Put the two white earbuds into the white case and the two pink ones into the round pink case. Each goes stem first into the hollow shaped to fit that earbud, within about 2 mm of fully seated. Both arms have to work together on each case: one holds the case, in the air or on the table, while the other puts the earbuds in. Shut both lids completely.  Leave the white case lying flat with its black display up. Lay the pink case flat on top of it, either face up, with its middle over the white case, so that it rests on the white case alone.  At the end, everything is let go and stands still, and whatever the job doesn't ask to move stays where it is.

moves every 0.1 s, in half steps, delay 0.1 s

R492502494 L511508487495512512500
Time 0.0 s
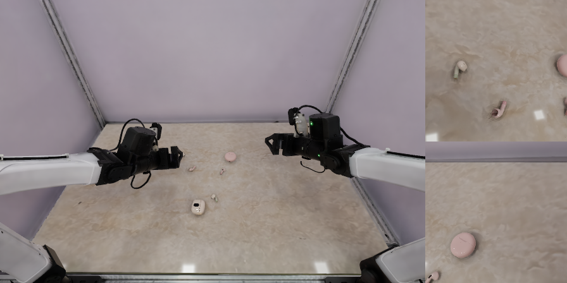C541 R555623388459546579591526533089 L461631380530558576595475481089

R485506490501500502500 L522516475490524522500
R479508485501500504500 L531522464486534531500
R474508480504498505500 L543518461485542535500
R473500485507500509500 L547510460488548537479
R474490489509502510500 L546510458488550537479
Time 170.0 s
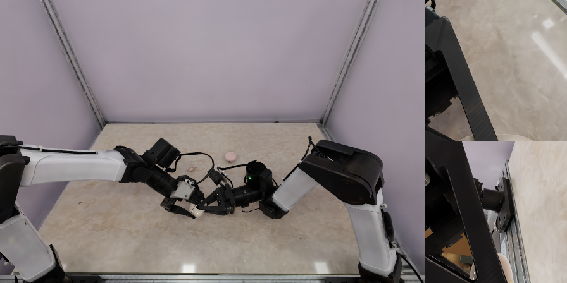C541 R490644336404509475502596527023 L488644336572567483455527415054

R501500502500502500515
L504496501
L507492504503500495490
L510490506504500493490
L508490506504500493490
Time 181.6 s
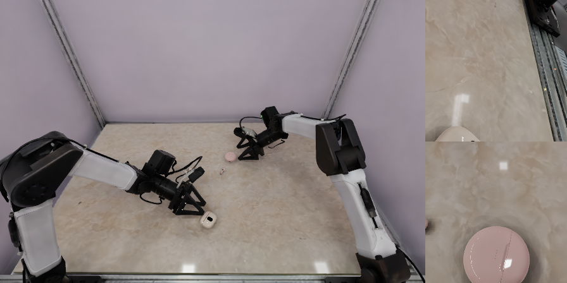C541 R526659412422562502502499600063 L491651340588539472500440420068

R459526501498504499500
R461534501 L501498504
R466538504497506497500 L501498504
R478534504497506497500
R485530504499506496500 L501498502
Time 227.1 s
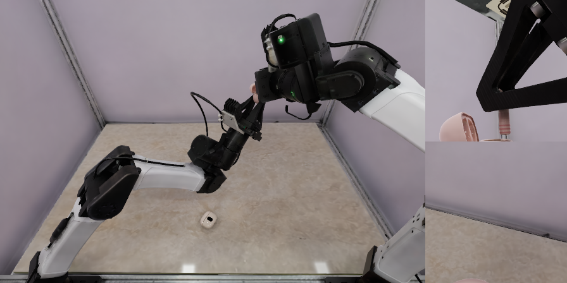C541 R534560374487538591597486520013 L530570372550432553573500432020

R498496501
hold
hold
hold
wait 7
R497504503
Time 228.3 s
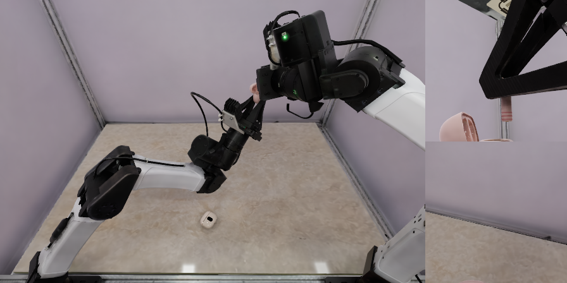C541 R534559374486537592597487520013 L530570372550432554573500432020

R497506505
R496506507
R494508508
R492510509
R490512509
R492514509
R492516509
R492516509
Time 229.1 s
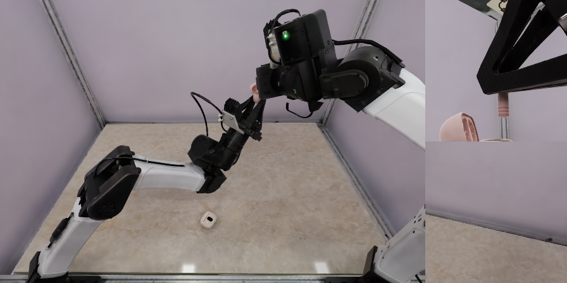C541 R533558374486536592597488520013 L530570372550432554573500432020

R492518509
R491518507
R491518507
R493518506
R493516506
R497514503
R499510502
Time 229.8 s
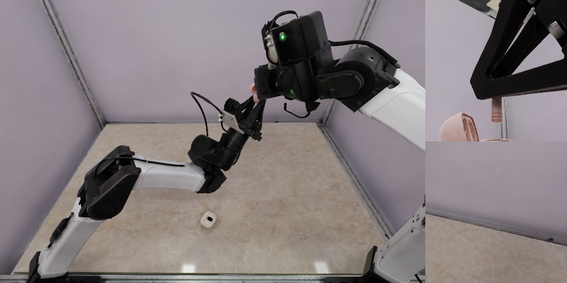C541 R533559375486537592597488520013 L530570372550432554573500432020

R500508500
hold
hold
hold
hold
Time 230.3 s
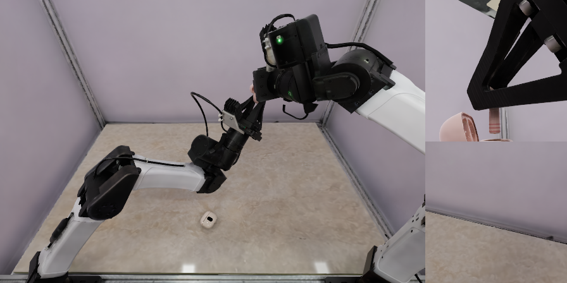C541 R532561375486537592597487520013 L530571372550432554573500432020

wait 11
R501500498
R503502497
R503502497
R505500496
R505498495
R505502495
R505504495
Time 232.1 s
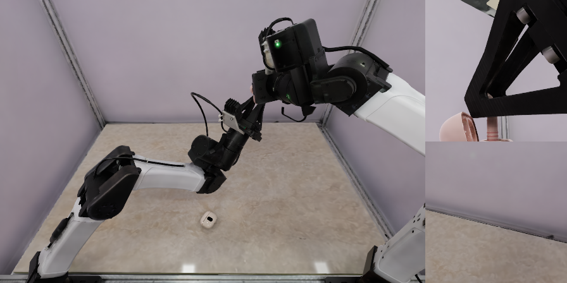C541 R532562375486538592597487520013 L530571372550433554573500432020

R505504496
R505504496
R503504497
R503504497
R503504497
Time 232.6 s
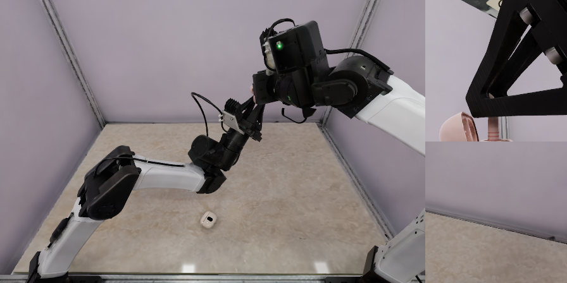C541 R532562375486537592597488520013 L530571372551433554573500432020

R503504497
R503504497
R503504497
R503504497
R503504497
R501504498
R504504499
R502504499
R502504499
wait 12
L498498499
L498498499
hold
L498498499
hold
L498498499
R500498500 L498498499
R500494500
R500490500
R500486500
R497482503
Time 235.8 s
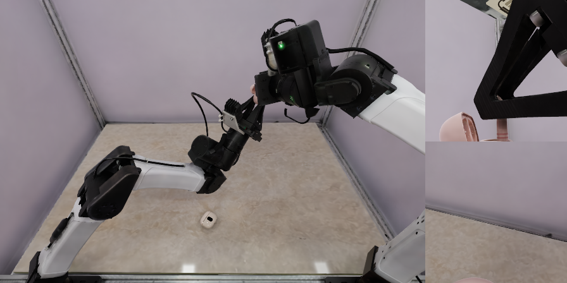C541 R534563374487538591597486520013 L530571372551432553573500431020

R493474506504500507490
R492468509507500509490 L501504502
R492466509507500510490 L501504504
R492462509507500510490 L501504504
R492460509507500510490 L501504504
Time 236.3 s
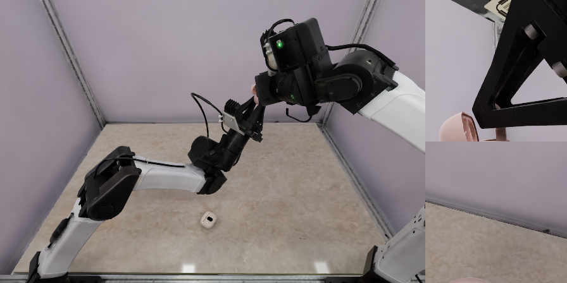C541 R534563374487541590597484521013 L530570371550431552572500431020

R491460507510500512490 L503504503
R490466507510502512490 L503504503
R490472507510502512490 L503504503
R489472505510502512490 L503504503
R490474507510502512490 L503506503
R490474507510502512490 L503504503
R490474507510502512490 L503504503
R490474507510502512490 L503504503
R490474507510502512490 L503504503
R490476507510502512490 L503504503
R489476505509502510490 L502504501
